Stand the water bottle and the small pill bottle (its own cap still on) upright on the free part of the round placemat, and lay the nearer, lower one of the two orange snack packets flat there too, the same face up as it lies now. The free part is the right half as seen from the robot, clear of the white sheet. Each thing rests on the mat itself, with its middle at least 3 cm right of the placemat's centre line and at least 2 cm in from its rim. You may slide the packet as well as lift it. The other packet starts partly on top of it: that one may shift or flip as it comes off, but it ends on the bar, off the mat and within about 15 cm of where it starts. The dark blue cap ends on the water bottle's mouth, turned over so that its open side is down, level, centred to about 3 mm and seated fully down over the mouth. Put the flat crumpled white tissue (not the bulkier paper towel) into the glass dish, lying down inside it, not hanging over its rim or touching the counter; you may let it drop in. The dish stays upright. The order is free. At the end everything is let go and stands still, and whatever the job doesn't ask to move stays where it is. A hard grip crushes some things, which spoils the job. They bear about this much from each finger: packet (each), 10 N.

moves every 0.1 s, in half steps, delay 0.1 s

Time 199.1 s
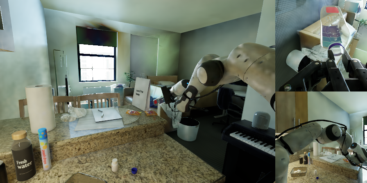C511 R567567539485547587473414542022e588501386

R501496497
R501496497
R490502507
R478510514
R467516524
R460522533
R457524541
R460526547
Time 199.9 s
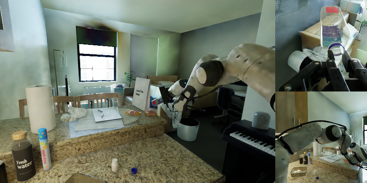C511 R563569539486549586473415544022e588502386

R461528550
R464526551
R467524552505500502490
R471522553508502503490
R474516545508502503490
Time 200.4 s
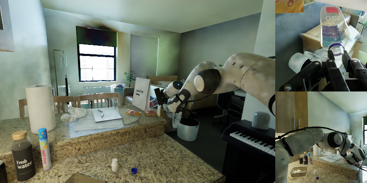C511 R555574544486551585472416546022e587512388

R477512537508502503490
R480508524508500503490
R483504516508500503490
R486500508507502501490
R485500505
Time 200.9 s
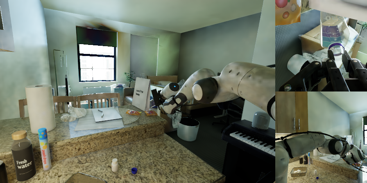C511 R550576547485549586472415544022e586521389

R485498500505502502490
R483500497504502505490
R489500494504502505490
R491502491503502507490
R492502488502502505490
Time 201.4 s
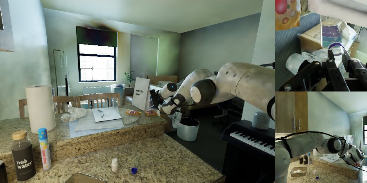C511 R547576546486549586471415543022e583521388

R492500486501502506490
R493498485501502506490
R493496484501502506490
R493496484501502506490
R492498482
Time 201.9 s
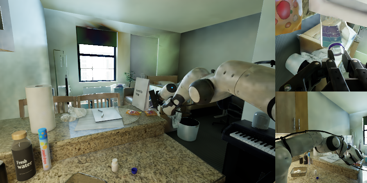C511 R546576544486548587471414543022e581519388

R490498483
R489500481
R489500481
R489500481
R489500481
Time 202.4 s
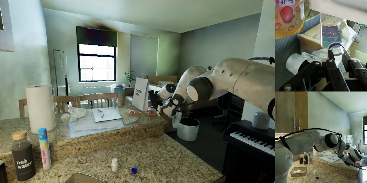C511 R544576542486548587471414543022e578516387

R487498482
R487498482
R486498480
R486500480
R486500480
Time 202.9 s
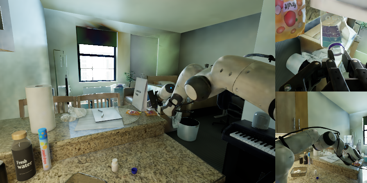C511 R543576539487548587471414543022e574513385

R485500481
R485500481
R485500481
R485500481
R482500480
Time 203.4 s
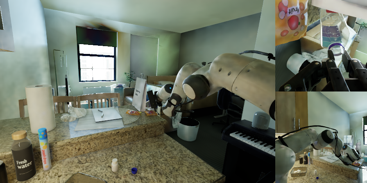C511 R542576537487548587471414543022e571511384

R482500480
R484500485
R488500488
R490500492
R491500495
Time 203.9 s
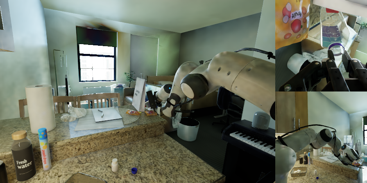C511 R541576535487548587471415543022e569509382

R491500495
R489500496
R489500496
R492500497
R495502498
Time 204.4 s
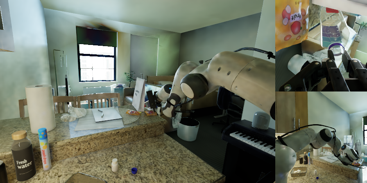C511 R540576534486548587473414543022e568509382

hold
hold
hold
hold
R510492507
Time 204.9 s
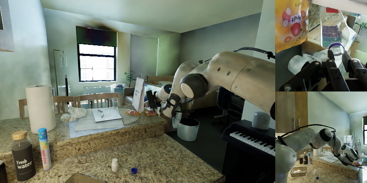C511 R539576534486548587474414543022e568509382

R519484513
R528474518
R534466522
R535458510
R538454496
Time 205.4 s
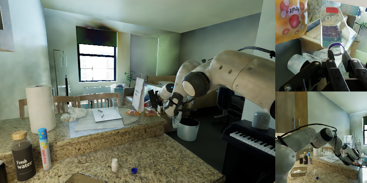C511 R544574535486548587473414543022e571507383

R534454474
R533460452
R535464438
R538466428
R538466424
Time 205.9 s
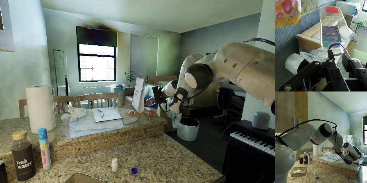C511 R550566532484546588474413541022e572499381

R539464421
R527464415497504499490
R515466412497508499490
R486472412499512498490e443432427
R463480414500516500490e426448419
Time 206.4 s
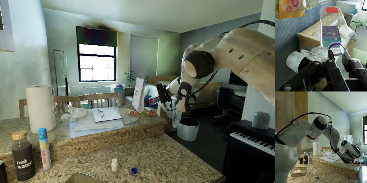C511 R555560520486545588475412541022e566488373

R446488415499516498490
R443494418498516496490
R448492425500518496490
R452492429500518496490
R451494436502518495490
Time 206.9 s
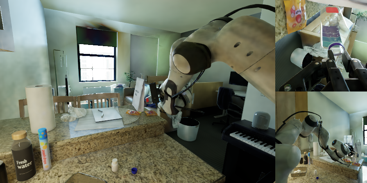C511 R543557505493544590482411542022e550483358

R448500443502518495490
R444506449504516494490
R437508454506514493490
R433514460506510495490
R431516463510510498490
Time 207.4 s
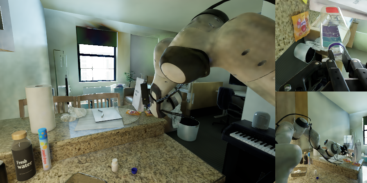C511 R531556493501542591486410542022e536487341

R429520469511508499490
R428520471511508499490
R424522473511508499490
R419522477511506499490
R415524497511506499490
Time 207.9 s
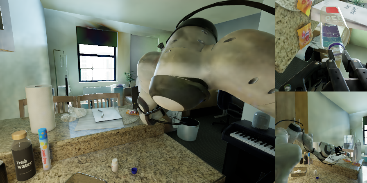C511 R518559485504538593488408538022e526499328

R415530517511504499490
R430534545509504500490
R442538566508502499490
R456540582506502499490
R464542591
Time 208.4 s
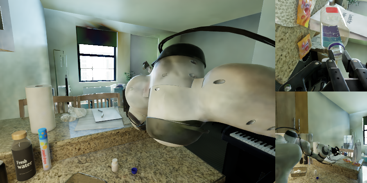C511 R507562486506533594490406533022e521514324

R466544595
R465544593
R462546590
R460548586
R459550580
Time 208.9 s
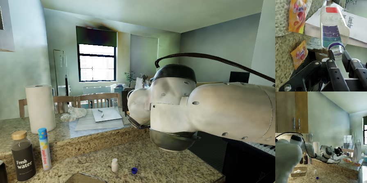C511 R504565500507530595491405531022e524525335

R461554575
R467556568497498499490
R469556562
R473556556497496499490
R475556551
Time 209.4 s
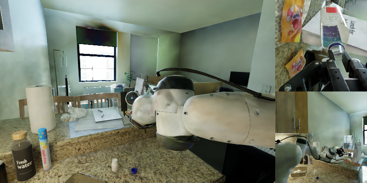C511 R501569512507529595491405530022e529533346

R477556546
R478556543
R479556540497498499490
R479556540
R483552530
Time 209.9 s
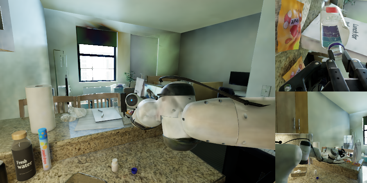C511 R500573519507528596491405529022e535538354

R483554525495498498490
R484552523495498498490
R483548521495498498490
R486544517495498498490
R489544518493498499490
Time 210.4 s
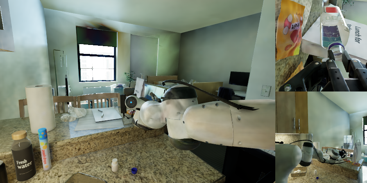C511 R499576523506527596491404528022e540541360

R489544518493498499490
R489544518
R489542514
R489540509
R488538503
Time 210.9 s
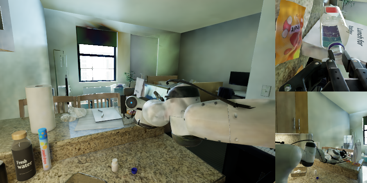C511 R499577526506527596491404528022e544541365

R489536501
R490534498
R493534499
R490530498
R488520497
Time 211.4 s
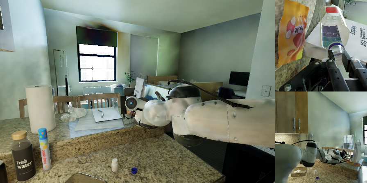C511 R499580527506529596490405529022e546542366

R488510497
R490502498
R496496500
R500496500
R503496501
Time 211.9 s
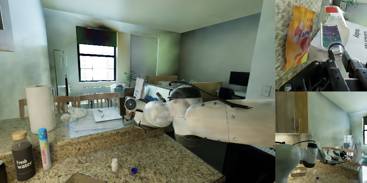C511 R497582526505530595490405530022e547542367

R503496501
R502496499
R502496499
hold
hold
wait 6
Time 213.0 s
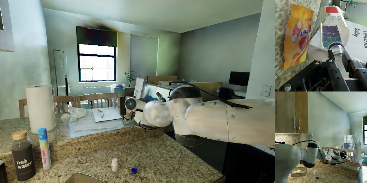C511 R497582527505530595490405530022e547542367

hold
hold
hold
hold
hold
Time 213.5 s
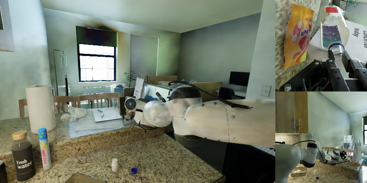C511 R497582526506530595490405530022e547542367

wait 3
R500502504
R504502509
R508502512
R509502516
R507502516
R504502518
R501502517
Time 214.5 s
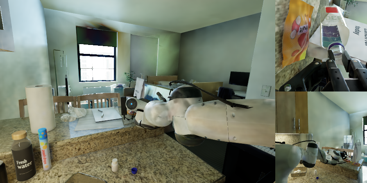C511 R500582528506530595490405530022e548542368

R501502517
R501504517
R503504516
R504504514
R506504508
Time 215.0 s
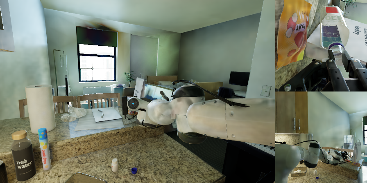C511 R501582530505529595490405530022e551542371

R504506505
R503506501
R504506500
R506504499
R509502500
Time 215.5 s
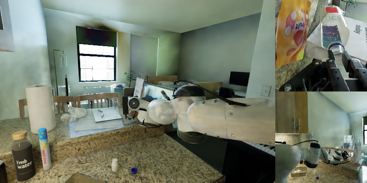C511 R502582531505530595491405530022e552542372

R511502499
R511502499
R510502498
R512502497
R512502497
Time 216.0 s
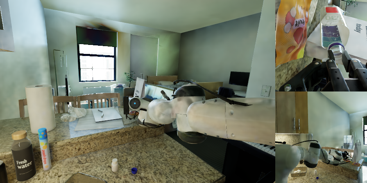C511 R503582531505530595492405530022e551542371

R512502497
R513500499
R513500499
R513500499
R513500499
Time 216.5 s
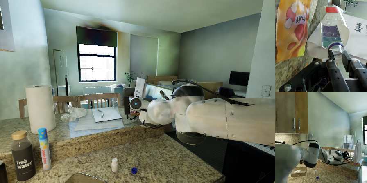C511 R505582530505530595493405530022e550542370

R511500499
R511498499e494508492
R511498499e494508492
R512498497
R512502497502498495490
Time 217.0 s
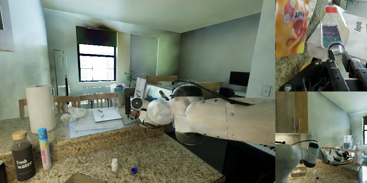C511 R506582530505530595493405531022e549542369

R510504498
R508506499
R506506499
R504506498
R502506499
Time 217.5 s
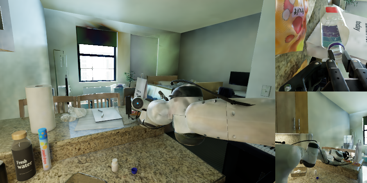C511 R507581530505530595492405530022e548542368

R502506499
hold
hold
hold
R498496501
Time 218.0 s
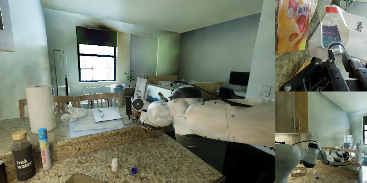C511 R508583530505530595490405530022e548543368

hold
hold
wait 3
R504500498
R505500496
R508500494498498501490
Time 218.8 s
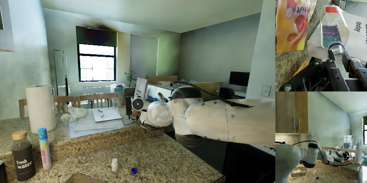C511 R507582530505529596490405529022e548543368

R509502491
R511502491
R511502491
R509498491
R509498491496498502490
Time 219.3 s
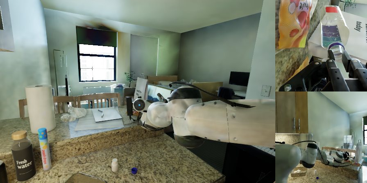C511 R509583529504528596489405529022e547543367

R512496492
R515496493
R515496493
R513496494
R512496492494500501490
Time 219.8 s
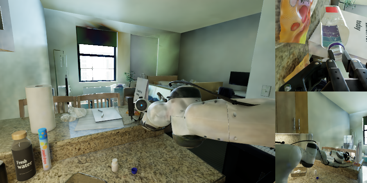C511 R511582529502528596489405528022e545542366

R512496492
R513496494
R513496494
R513498494
R512498492
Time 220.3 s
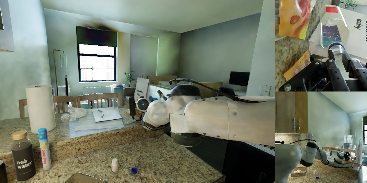C511 R513582528502529596489405529022e544541365

R512498492
R512498492
R512498492
R512498492494498501490
R512498492494498501490
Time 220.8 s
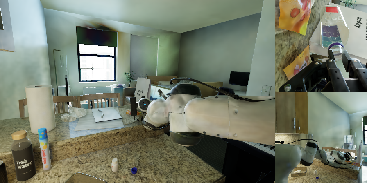C511 R516582528502529596489405529022e544540365

R512498492494498501490
R508496494
R505498496
R491490491
R480482485
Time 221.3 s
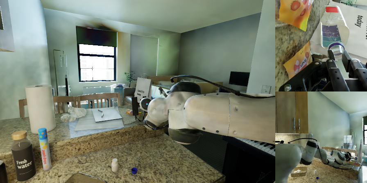C511 R518582528501530595489405530022e543538364

R471474480
R468470477
R470470472
R473470470493502499490
R488472459493502499490
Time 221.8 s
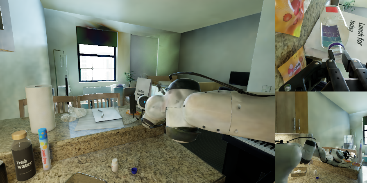C511 R512576525500529596489405529022e540535362

R500472452493504499490
R515472441493504499490
R522474433493502499490
R528478426493500499490
R531480422491500500490
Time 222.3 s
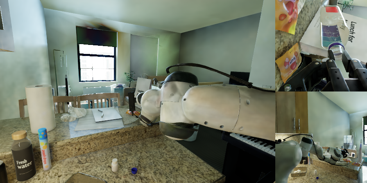C511 R512569518501528596488405528022e534528354

R532480422491502500490
R532480420488502499490
R533478419487502500490
R535478418484502499490
R542478417479502498490
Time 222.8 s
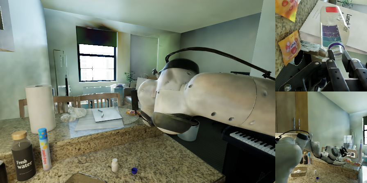C511 R518563507503528596488405528022e528518345

R543476417477504497490
R550476422475504498490
R555476427473502499490
R565482449473500499490
R574488469473498499490
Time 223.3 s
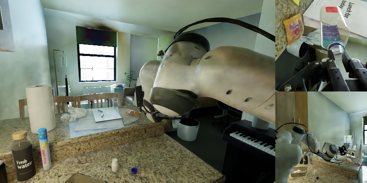C511 R528556497508535594486408535022e528502339

R573494497476496500490
R572498518479492503490
R567496536484490503490
R564494544486488504490
R559490548488488503490
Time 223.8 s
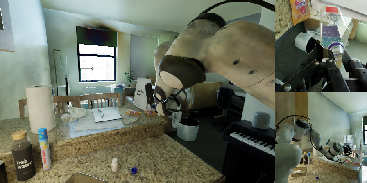C511 R546556499510544589483412545022e538488345

R554486550491488504490
R547484555491488504490
R544486559493486503490
R534492566495484502490
R528496571497484503490
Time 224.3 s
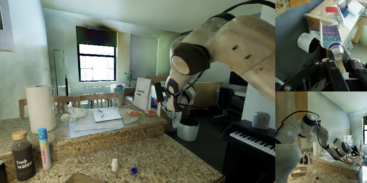C511 R561557509507548587482415549022e552482359

R516504574499482503490
R506510576502482504490
R498514578502482504490
R493518582503482503490e582544570
R492524585505482502490
